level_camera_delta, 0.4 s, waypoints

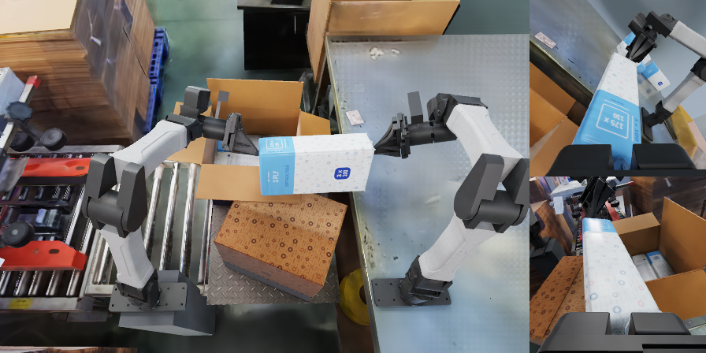R 307 728 476, -91 41 11, 20 19 96, 0. L -25 713 461, 97 23 -6, 13 -73 -67, 0. Camera 1212, 0 88 48, 100 0 0

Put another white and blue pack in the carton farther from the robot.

R423466473498483523500 L459487471480496495500
